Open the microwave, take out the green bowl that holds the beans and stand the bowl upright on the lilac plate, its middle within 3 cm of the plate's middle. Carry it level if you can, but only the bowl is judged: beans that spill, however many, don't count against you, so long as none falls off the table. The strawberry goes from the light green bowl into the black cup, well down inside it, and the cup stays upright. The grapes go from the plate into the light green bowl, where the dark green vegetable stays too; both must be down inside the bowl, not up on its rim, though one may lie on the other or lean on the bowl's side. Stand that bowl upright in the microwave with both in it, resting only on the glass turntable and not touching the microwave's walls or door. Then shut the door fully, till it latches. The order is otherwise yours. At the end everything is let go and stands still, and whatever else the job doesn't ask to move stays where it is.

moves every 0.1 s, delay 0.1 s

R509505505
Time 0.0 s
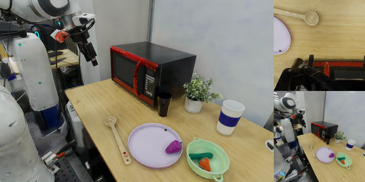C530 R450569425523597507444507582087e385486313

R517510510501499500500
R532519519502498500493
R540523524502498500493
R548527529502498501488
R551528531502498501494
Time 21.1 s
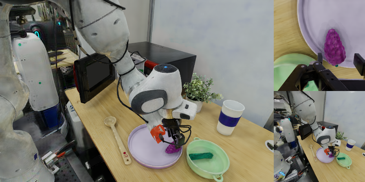C530 R542635365519598506471500596060e451492337

R504516501500497499500
R502510501
R502504500
R502500500500500500460
R500501500500500500460
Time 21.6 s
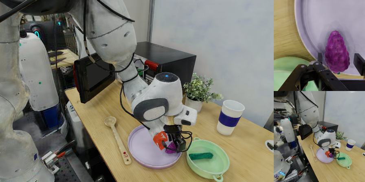C530 R543640365520598507468500595057e456495338

R500501500500500500460
R500500500500500500460
R499501500500500500460
R499501500500500500460
R499490500500500500460
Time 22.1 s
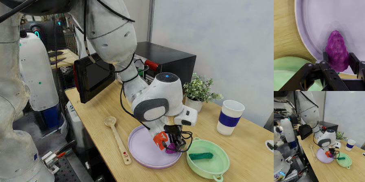C530 R544640365520598507468500595043e454494337

R499479500
R501460498
R502452497
R512460491500502501490
R521472485500504501490
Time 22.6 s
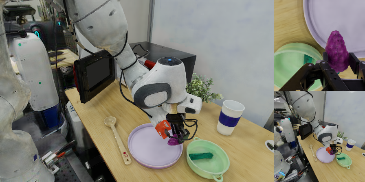C530 R546622364520598506470500595043e448490335

R538490476500506500490
R546499470500507500490
R549506470500507500490
R547505471500507500490
R536501479500505500490
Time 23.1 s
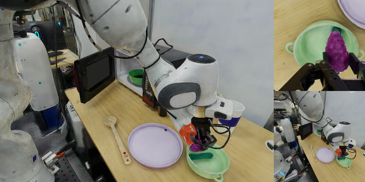C530 R567622349521598504482500598043e455494333

R526501484499504501490
R512500494
R504499499
R499498502
R499498500
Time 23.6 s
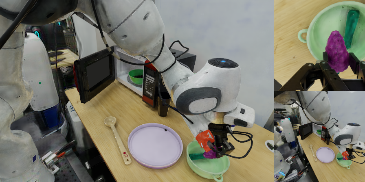C530 R574622345520598503485500599043e461498332

R500498499
hold
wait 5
R500508500
R501516500
R502522501
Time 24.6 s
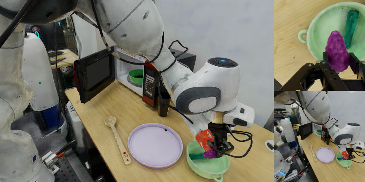C530 R574624345520598503485500599043e462499332

R504522501
R503520501
R503521500
R503519500
R503517501
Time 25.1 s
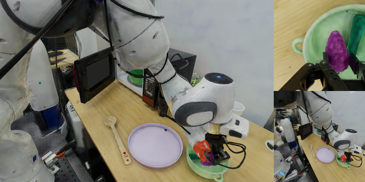C530 R574635345520598503485500599043e467503332

R503509501
R502505500
R502501499500500499514
R501502500501500499513
R500502501501500500513
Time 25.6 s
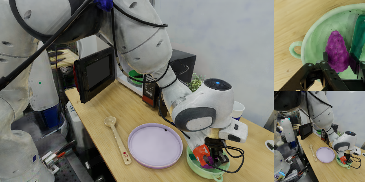C530 R575638345520598503485500599048e469505333

R500502500501500500508
hold
hold
hold
hold
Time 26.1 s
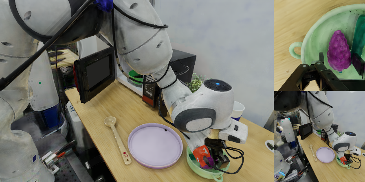C530 R575638345520598503485500599056e468504332

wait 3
R500488501
R500476500
R496458502
R493450503
R483457513
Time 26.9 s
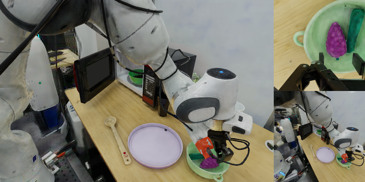C530 R575624346521598504485500599056e462499333

R475469522500501501500
R463487536500502501500
R456494542500502501500
R452498545500502501494
R454498544501503500494
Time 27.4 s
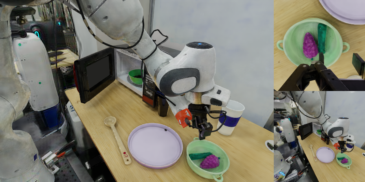C530 R560615363519598504487498599055e450491336

R455498545501503500493
R455498546
R456497547501502500500
R457497546501503499500
R458497547501503499500
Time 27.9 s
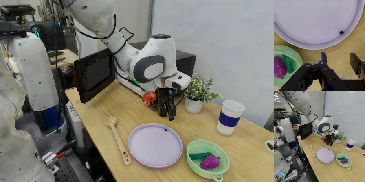C530 R535614390519598506491495599047e437486340

R458497548501503498500
R460496549502503498495
R461497549502504498495
R463497551503504497494
R466495552503503496500
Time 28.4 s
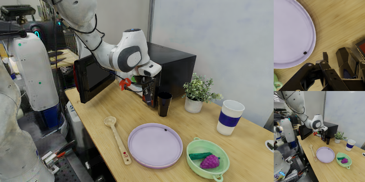C530 R514612418522597510496491600042e431485344

R469495554503504495500
R472495556504505495500
R478495559505505493500
R482494559505505491500
R487494561506506489500
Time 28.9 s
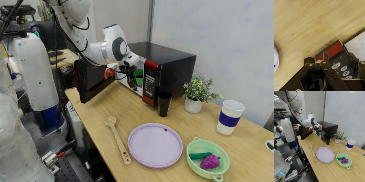C530 R499609448533593517502482598041e431487352

R489494562506506489500
R495496559506505490500
R498497557505505491500
R506501543504504493500
R510503532502502495500
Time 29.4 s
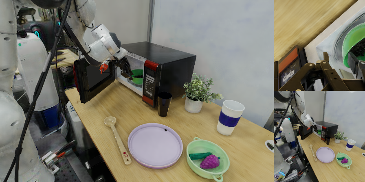C530 R495607475547585522506472596041e435493364

R509502512
R504500503
R500498498
R500499498
R501499498
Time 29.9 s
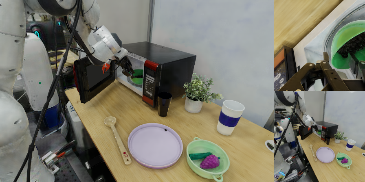C530 R497608481550584522506471595041e438497369

hold
hold
hold
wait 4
R507504500
R513508500
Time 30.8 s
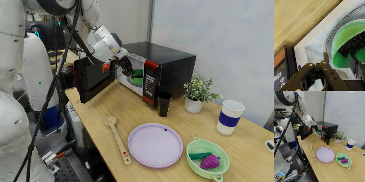C530 R498608481550584522506471596041e438498370

R521515503
R524519505
R519517506
R512514506
R505507505
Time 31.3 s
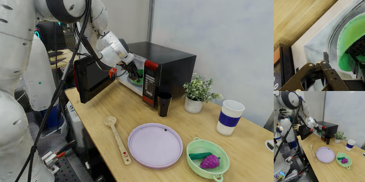C530 R507616481550584522506471596041e443502372

R503504503
R502501502500500500460
R501501502500500500460
R501501501500500500462
R501501501500500500473
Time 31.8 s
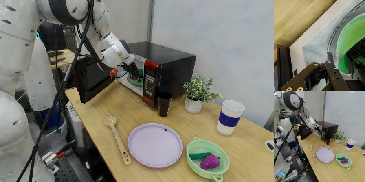C530 R508617482550584522506471596022e444503374

R501501501500500500483
R500501501500500500493
hold
hold
R498492499
R497483498
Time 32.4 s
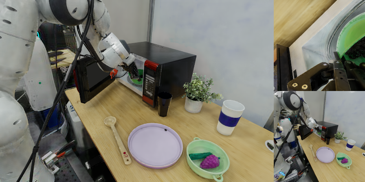C530 R508617482550583522506471596004e442502373

R486482489
R475488479
R462496464
R458494458
R461490447501499500496
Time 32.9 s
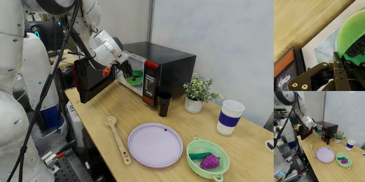C530 R494612470550584521506472596004e435494364

R467489442
R479488436501497500496
R486488434501497500496
R496491432501501500496
R502494432501504500496
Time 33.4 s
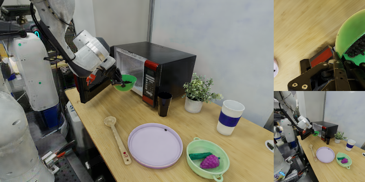C530 R484608438550584523504471596004e420483344

R509499434501509500496
R513502434501513500496
R516507436500516500496
R518508438500518499496
R521510439500521499496
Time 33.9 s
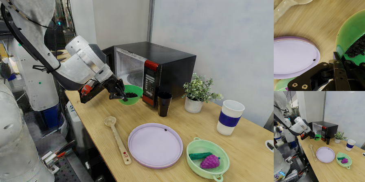C530 R491611405553584510529471591004e411480330

R522512439500523499496
R523514440500524500496
R525514441500524500496
R524515446500523500496
R524515450500522499496
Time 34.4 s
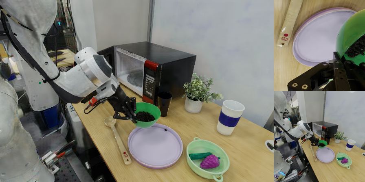C530 R502618376553584488562471573004e412480329

R519511463500517499496
R515508472500513500496
R507502488500507500496
R502500496
R500498502
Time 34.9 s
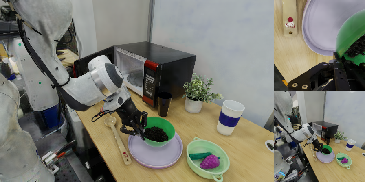C530 R509623361549584475578471556004e419481332

hold
hold
hold
hold
hold
hold
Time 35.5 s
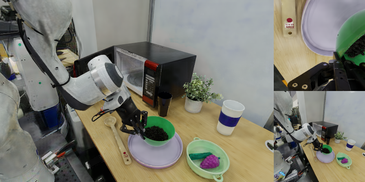C530 R510622361549584475578471556004e420481332

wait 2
R502506499500498500496
R505511498
R505517499498496501496
R505518501497495501496
R502515502497495501496
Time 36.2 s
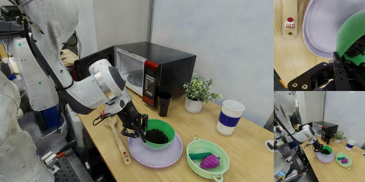C530 R510627360549584475576474560004e424481334

R501511501498495501496
R501506502
R500506501
R500506501500500501531
R500506501500500501531
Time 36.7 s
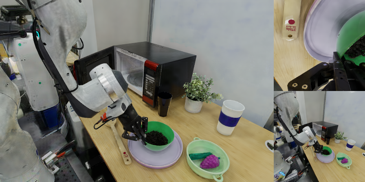C530 R511630360549583475573476564005e428483336

R500504501500500500530
R500502501501500500520
R499502501501500500510
R499502500
hold
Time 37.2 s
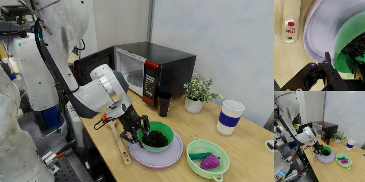C530 R511631361549584476573476564035e429483337

hold
hold
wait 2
R495489503
R490478506
R487467506
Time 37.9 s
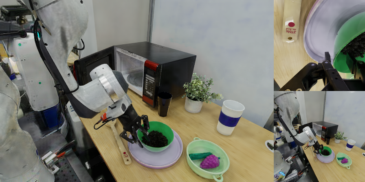C530 R510627362549584477573475564035e426482335

R488466504499502500500
R507479500500507501500
R523490498500511501500
R547501493500509502491
R559503491501507502491
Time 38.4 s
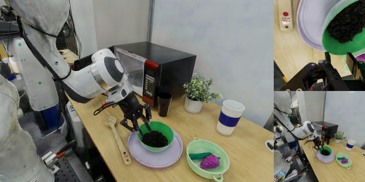C530 R517618362546584471580475555033e421481332

R561502484500497503493
R555501484498487504500
R547510477497501499500
R545520471496518494500
R531523482495520494500
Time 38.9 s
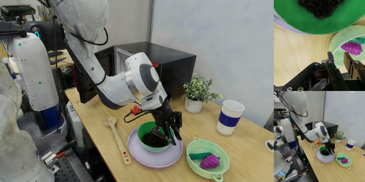C530 R544622350544583465583477550026e439486337

R521515489498516495500
R507503493500508498500
R501500498
hold
hold
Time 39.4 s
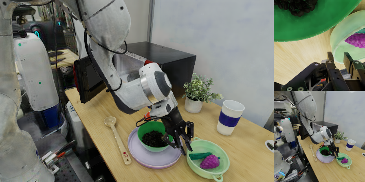C530 R549626347542580458588474539026e448491342

hold
hold
hold
hold
hold
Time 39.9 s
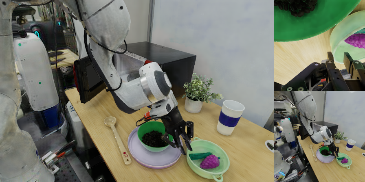C530 R549626347542581458588474539026e449491342

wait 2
R503506495
R506512490
R512520486
R515524485
R513520489
R510515493
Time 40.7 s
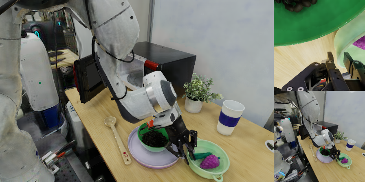C530 R553635341541581458589475539026e454495343

R507507497
R504505498
R502503499500500499474
R502502500500500499474
R502501500500500499477
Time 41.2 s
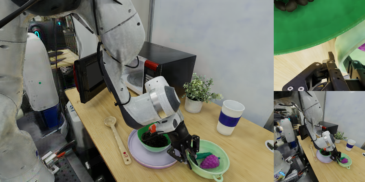C530 R555637340542580458589474539012e458497343

R502501500500500500487
R502501500500500500493
R502501500500500500493
R501501500500500500493
hold
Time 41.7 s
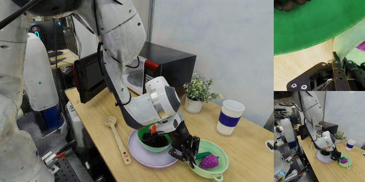C530 R555637340542580458589474539007e457496343

hold
R500488501
R499476501
R492454506500497500493
R482443510499495500493
R468443520499492500493
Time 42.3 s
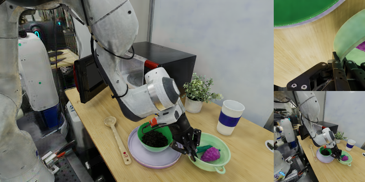C530 R553622342544580460587474542007e446491340

R460449527499490500493
R453462535500486500493
R452468537500484500493
R451481542500482500493
R451488545500481500493
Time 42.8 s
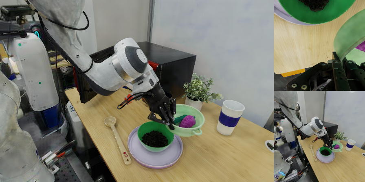C530 R531603362553580473572474564007e420481331

R451499547500479500493
R453505546500478500493
R455512546500479500493
R457514548500479499493
R460514551500478498493
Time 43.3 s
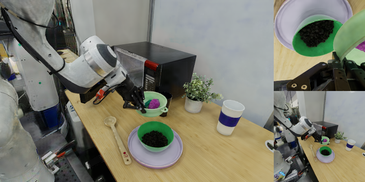C530 R506607388559581496542474587007e410480329

R462514553500477499493
R468512557500476499493
R471510560500475499493
R476508563501475499493
R479506564501474500493
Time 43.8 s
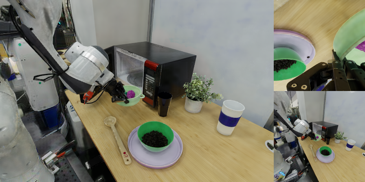C530 R488614418555581522499475597007e416481338

R484503567501473500493
R485502567500473500493
R489499565500475499493
R492498562501476499493
R496497548501481500493
